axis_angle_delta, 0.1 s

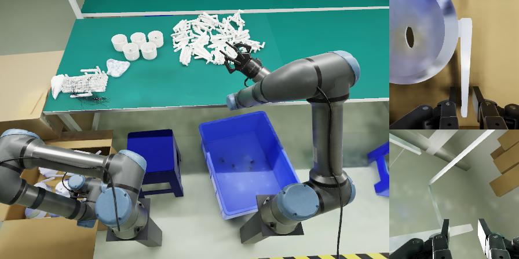R 607 -107 340, 55 77 32, -36 57 -74, 36. L 187 586 -368, 0 -1 -100, 100 3 0, 21. Camera -192 38 1005, 52 -1 -86, -3 -100 -1

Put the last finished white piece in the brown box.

right gripper: 3.6
left position: 0.1 0.5 4.2; rotation: 0.98 -0.19 -0.09 0.1; gripper: 2.1
